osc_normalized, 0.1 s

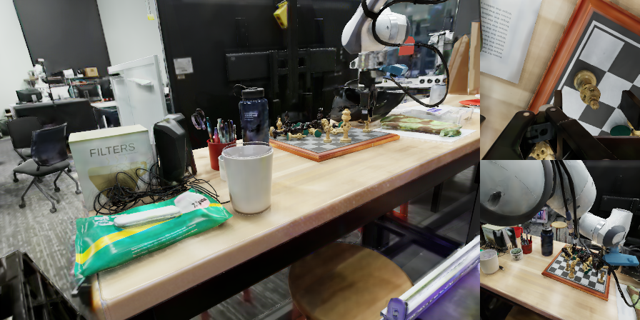R 516 -292 76, 1 0 -100, -38 93 0, 62. Camera -71 589 262, 82 -47 -31, -52 -85 -8

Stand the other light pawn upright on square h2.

[-0.001, 0.003, 0.098, 0.000, 0.000, 0.000, -1.00]
